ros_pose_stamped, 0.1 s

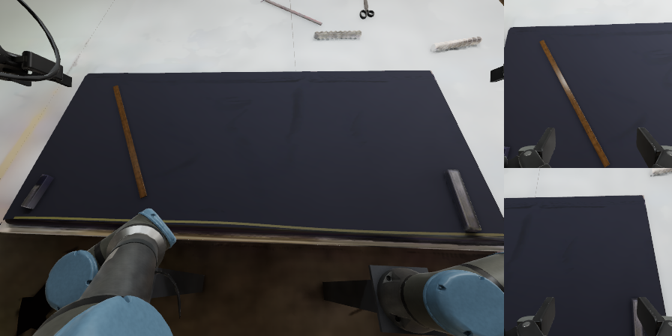R 370 -460 428, 50 2 -87, 1 -100 -1, 88. L 373 458 415, 47 1 -88, -1 -100 -1, 88. Camera 13 -8 726, 47 7 -88, 5 -100 -5
right_pose: {position: {x: 0.3702, y: -0.4603, z: 0.4279}, orientation: {x: -0.966, y: -0.002, z: -0.257, w: 0.008}}
right_gripper: {position: 0.0876}
left_pose: {position: {x: 0.3727, y: 0.4585, z: 0.4150}, orientation: {x: -0.970, y: 0.006, z: -0.243, w: 0.005}}
left_gripper: {position: 0.0876}

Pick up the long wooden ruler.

left_pose: {position: {x: 0.3694, y: 0.4574, z: 0.4058}, orientation: {x: -0.972, y: -0.003, z: -0.234, w: 0.004}}
left_gripper: {position: 0.0556}
